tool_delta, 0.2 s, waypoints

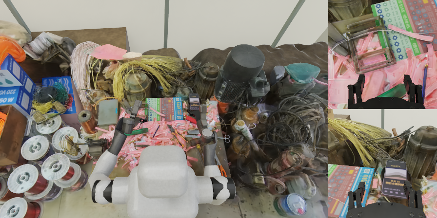R 237 1135 698, -15 28 95, 99 -2 16, 72. L -136 1180 635, 16 78 60, 97 0 -26, 72. Camera 1292, 2 86 52, 100 -2 0

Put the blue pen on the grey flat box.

L484528508498490505500
